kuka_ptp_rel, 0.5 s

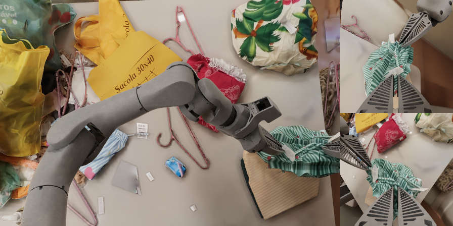R joints -110 -71 59 -112 31 -59 77, 289 -393 182, 9 50 -86, 59 -72 -36, 8. L joints -3 16 65 -100 -95 71 11, 288 -255 182, -23 -66 -72, -86 -21 47, 10. Camera 175 -27 1056, 24 9 -97, 2 -100 -9

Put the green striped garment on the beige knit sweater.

R: PTP_REL {A1 -10.81, A2 6.84, A3 4.91, A4 -5.38, A5 2.68, A6 5.29, A7 -5.33}
R: GRIP(1.3)
L: PTP_REL {A1 1.70, A2 4.04, A3 5.78, A4 -7.91, A5 -3.63, A6 -6.48, A7 6.11}
L: GRIP(4.3)
